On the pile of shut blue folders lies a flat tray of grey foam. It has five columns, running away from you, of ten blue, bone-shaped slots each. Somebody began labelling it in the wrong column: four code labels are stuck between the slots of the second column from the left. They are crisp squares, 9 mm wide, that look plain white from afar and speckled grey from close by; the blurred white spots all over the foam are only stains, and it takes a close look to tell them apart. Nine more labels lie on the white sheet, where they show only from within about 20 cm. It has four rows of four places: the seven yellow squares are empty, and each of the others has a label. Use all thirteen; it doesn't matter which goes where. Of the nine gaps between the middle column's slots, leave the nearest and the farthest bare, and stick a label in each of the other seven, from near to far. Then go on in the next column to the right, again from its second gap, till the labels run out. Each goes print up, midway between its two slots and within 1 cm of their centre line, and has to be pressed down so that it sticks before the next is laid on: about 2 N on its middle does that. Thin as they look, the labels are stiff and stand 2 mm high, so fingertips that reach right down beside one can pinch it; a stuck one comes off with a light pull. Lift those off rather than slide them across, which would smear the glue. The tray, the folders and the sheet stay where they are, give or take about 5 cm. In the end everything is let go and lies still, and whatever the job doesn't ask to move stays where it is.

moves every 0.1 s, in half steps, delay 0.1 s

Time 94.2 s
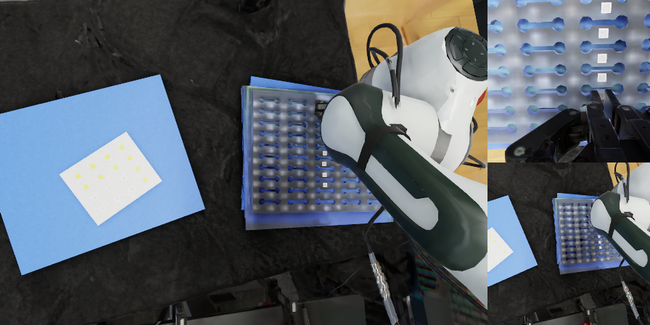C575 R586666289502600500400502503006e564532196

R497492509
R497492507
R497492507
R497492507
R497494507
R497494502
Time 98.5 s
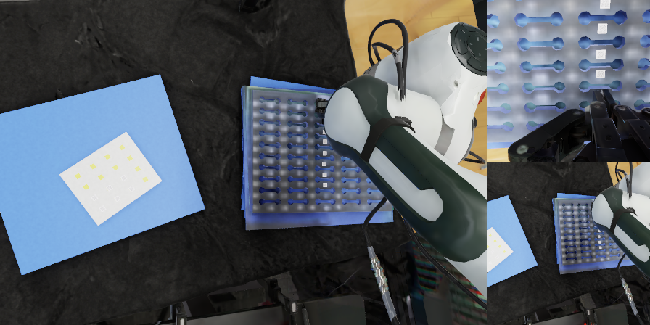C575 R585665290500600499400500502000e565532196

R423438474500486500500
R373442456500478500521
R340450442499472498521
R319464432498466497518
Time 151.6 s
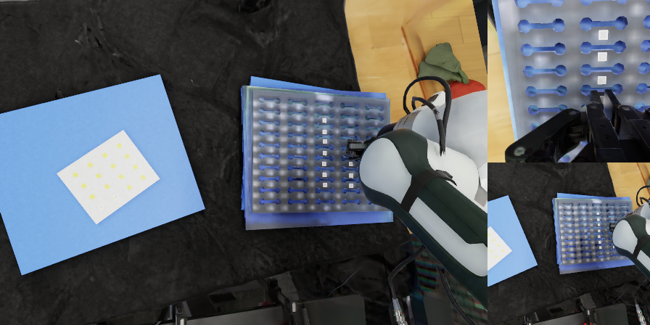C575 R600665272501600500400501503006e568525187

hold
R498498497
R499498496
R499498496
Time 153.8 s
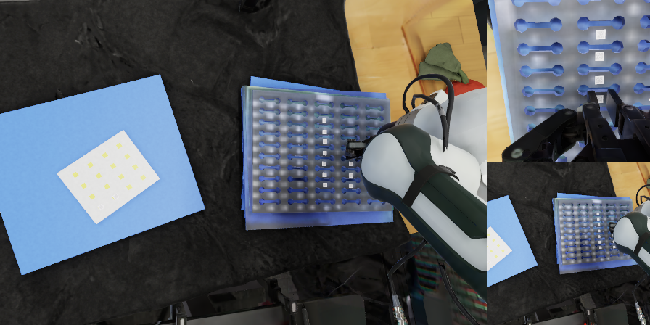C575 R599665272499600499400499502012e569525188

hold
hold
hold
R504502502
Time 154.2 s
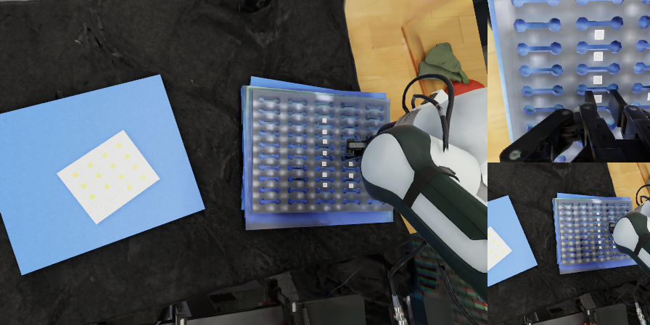C575 R599665272499600499400499502016e568525187

R506502501
R506502501
R506500501
hold
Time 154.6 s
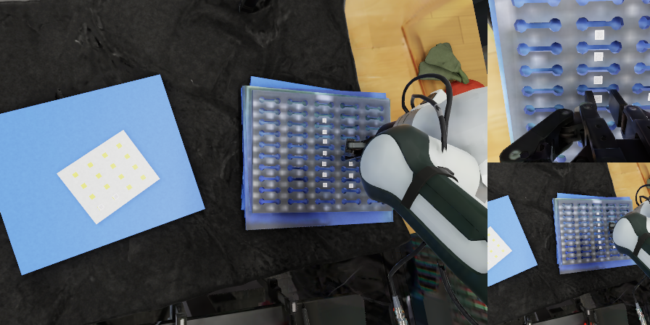C575 R599665272500600499400500502016e568525187

hold
hold
hold
hold
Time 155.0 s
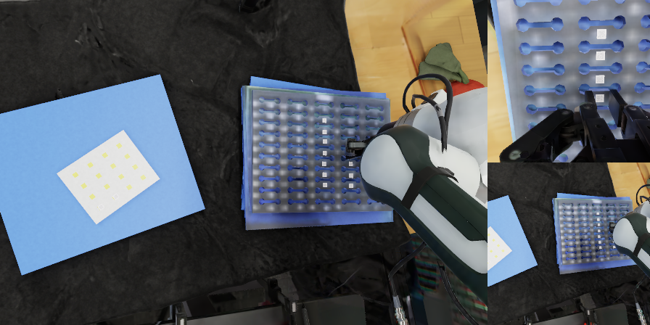C575 R599665272500600500400500502016e568525187

R499502503
R499502506
R499502506
R501502504
R502502506
R503502505
R503502505
R503502505
R502502506
R502502506
R501502504
R501504504
R501504502
R501504502
R500504500
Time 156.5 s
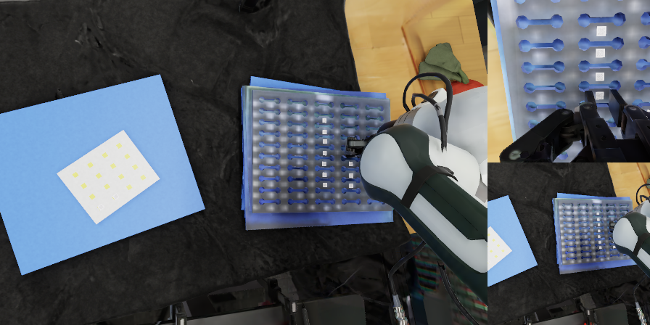C575 R600664273501600500400501502016e568525188

hold
hold
hold
hold
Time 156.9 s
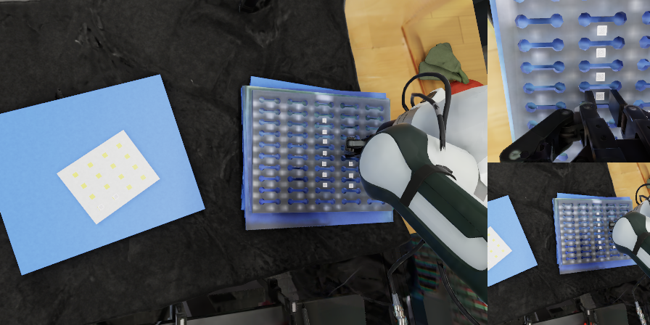C575 R600665273500600500400500502016e568526188

hold
R500498500498500501483
R500498500498500501483
R499498498498500501486
hold
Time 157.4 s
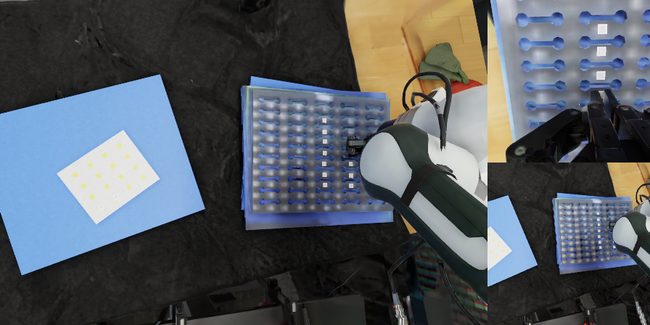C575 R600665273501600500400501502004e568526188

R499506498
R499512498
R500516500
R500518500
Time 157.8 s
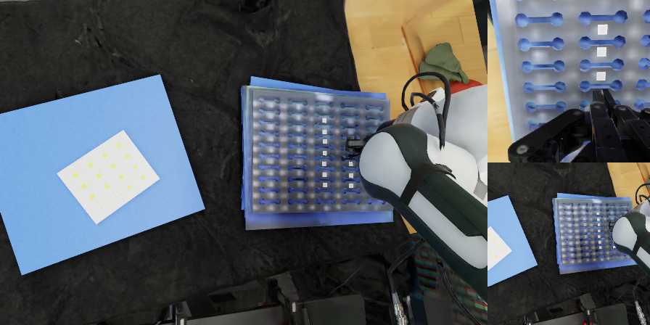C575 R600665273500600500400500502000e569526188

R501522502
R501524502
R501530502
R500500500
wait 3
R497484499
R494466499
R457450492500494500500
R417436483500486500500
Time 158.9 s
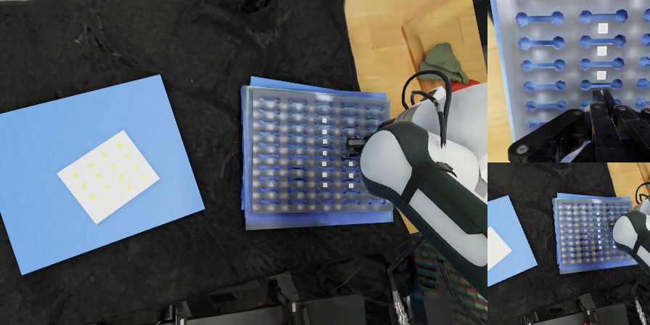C575 R600665274500600499400500502000e568526188

R363434470500478500521
R324440455500474500521
R304450442500472500518
R300460433499470498510
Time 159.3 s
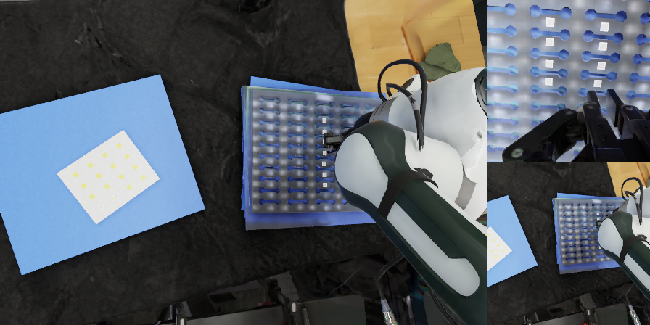C575 R581658274499600499400499491015e562521184

R305470432501470497500
R313478434502470496500
R316486439503470498500
R320490444506470498500
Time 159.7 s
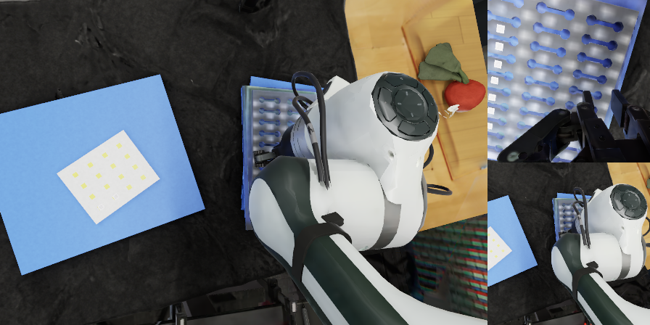C575 R549655267499600497403499475021e552516179

R321498450506470498500
R322504452506470498500
R328510457507472500500
R335516460507474500500
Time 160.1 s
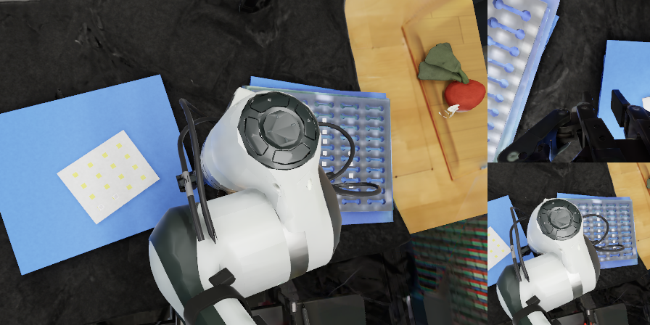C575 R520655261500600497409499459021e545515177

R352528468506476501500
R364538472506478501500
R384546483504482502500
R398550490503486505500
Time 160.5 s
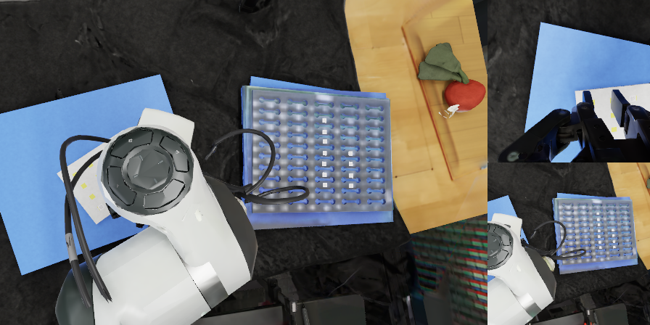C575 R497658254502600498415501447021e539516179

R421554499503490505500
R440558503503492505500
R462552508502496503500
R478544510
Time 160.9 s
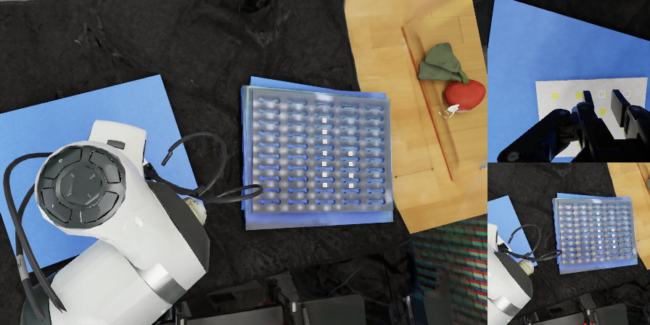C575 R485665252501600498419500442021e535521185

R489532512
R492522513
R494510509507500503500
R495500503507500503500
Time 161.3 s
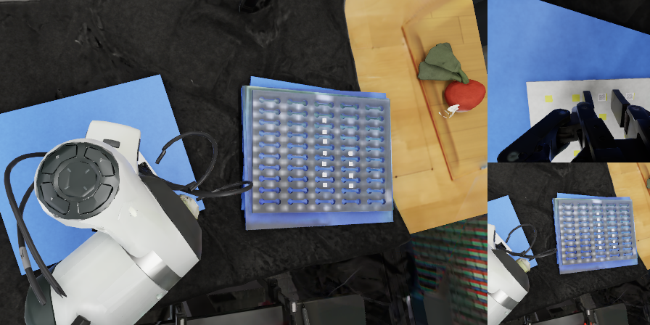C575 R484670253501600497419499441021e534524189

R496498501
R496496501
R497496499
R497496499
R497496499
R497496499
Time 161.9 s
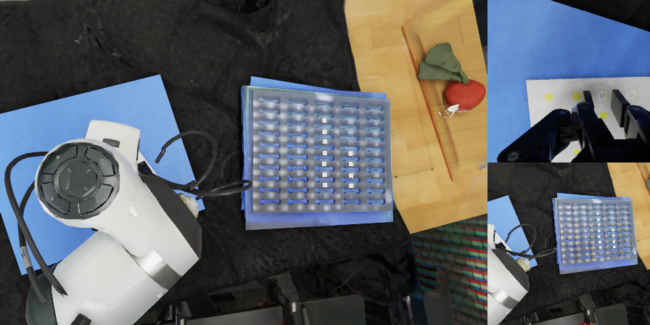C575 R484671254501600498419499441021e534524189

hold
R501498494
R503498493
R504496495
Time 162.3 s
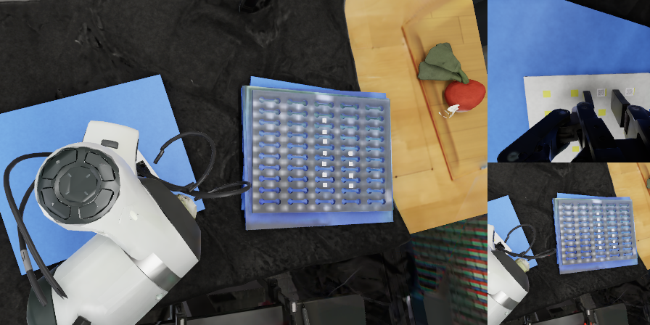C575 R483671254500600500419500441021e534524189

R505494497
R504494499
R502496499
hold
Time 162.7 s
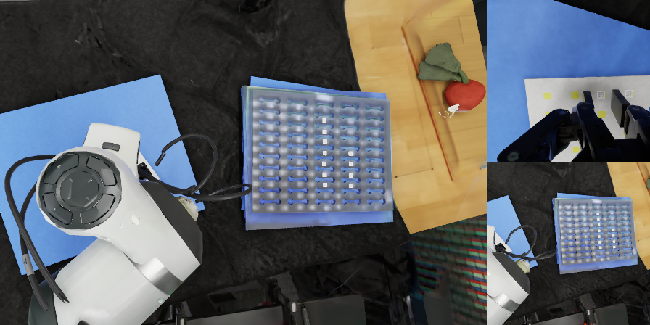C575 R483670253500600500419500441021e534524188

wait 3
R497508499
R496512501
R496514501
R496520501
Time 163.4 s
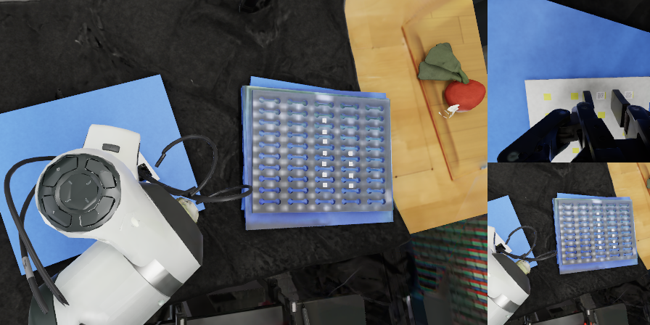C575 R484670253500600500419500441021e534523188

R497526502
R495528503
R495532503
R493534504
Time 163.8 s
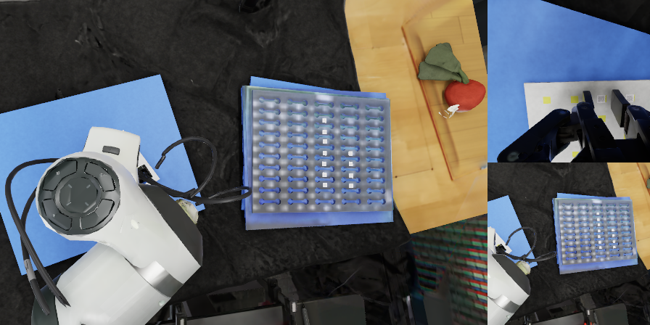C575 R484672253501600501419501441021e533524188

R493532504
R500500500500500500500
hold
hold
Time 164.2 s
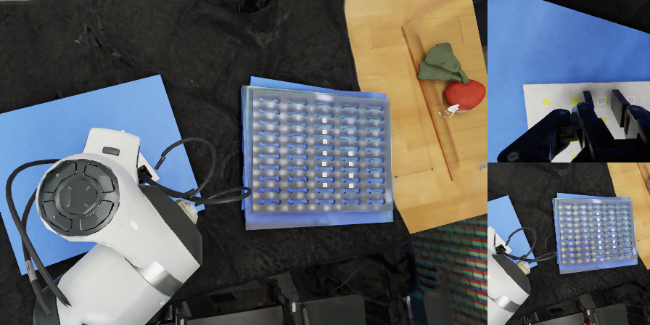C575 R484672253501600501419501441021e533524189

hold
R500502500500500500493
R500504500500500500493
R500504500500500500481
R500504500500500500486
R500504500500500500488
